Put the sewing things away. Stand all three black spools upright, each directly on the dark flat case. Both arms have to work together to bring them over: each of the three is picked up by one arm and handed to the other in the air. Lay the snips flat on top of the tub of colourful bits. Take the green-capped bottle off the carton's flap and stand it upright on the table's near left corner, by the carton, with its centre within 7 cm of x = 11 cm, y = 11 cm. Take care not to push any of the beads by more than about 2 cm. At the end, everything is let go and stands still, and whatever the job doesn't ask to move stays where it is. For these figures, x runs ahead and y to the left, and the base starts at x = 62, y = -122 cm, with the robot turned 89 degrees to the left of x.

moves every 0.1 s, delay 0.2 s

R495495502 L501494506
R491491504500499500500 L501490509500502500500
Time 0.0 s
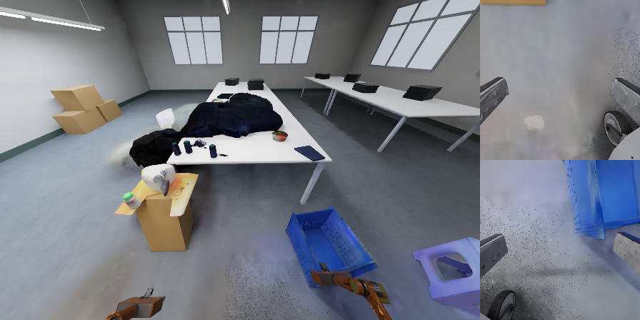C539 R607744301500595532600499501084e611647197 L387749275503595531600497501084e381640178 E500539

R485486507501498500500 L503481518501504500500
R480482508501497500500 L504475524501506500500
R473475511501496501500 L506467533501508500500e473504521
R469471513501495501500 L507461539501510500500e470505528
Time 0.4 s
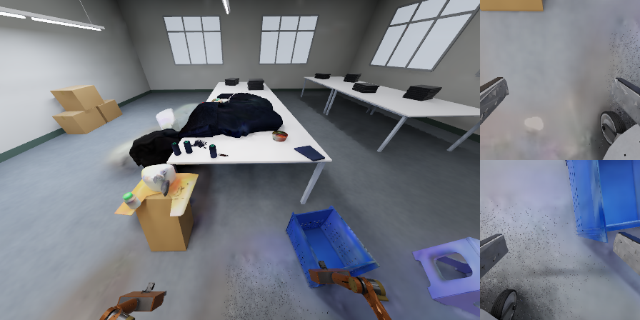C539 R603740302500594533600499504084e610648197 L389742281505595532600495498084e378641181 E500539

R463466515502492501500 L506457544502513500500
R460463517502491501500 L507455545503515499500
R459463517502490501500 L508454546503516499500
R458462517503489501500 L508455546503517500500
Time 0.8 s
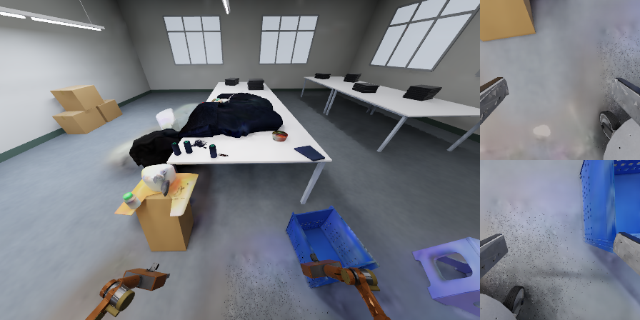C539 R591729307496594534599500512084e606648199 L392728296510594532599494485084e369643191 E500539

R459462517503488502500 L508454547504518499500
R460463517502487502500 L508455546503518499500
R460463517503487501500 L507455546503519499500
R460462517503488501500 L508455547504519499500
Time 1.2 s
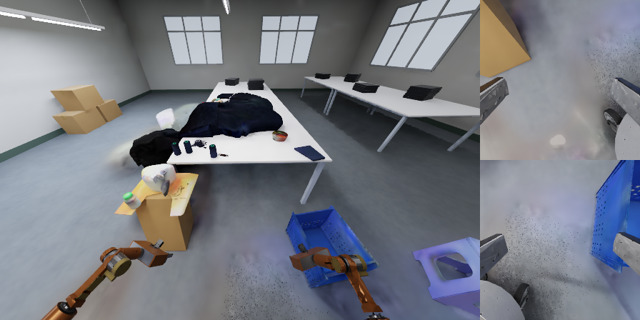C539 R573713313488592536596501528084e602650205 L397708315521592532591493460084e357644211 E500539

R459462517503487502500 L507454548504519499500
R458461518503487502500 L508454548503519499500
R459462518503487502500 L507453548503519499500
R459461518503487502500 L508453548504518499500
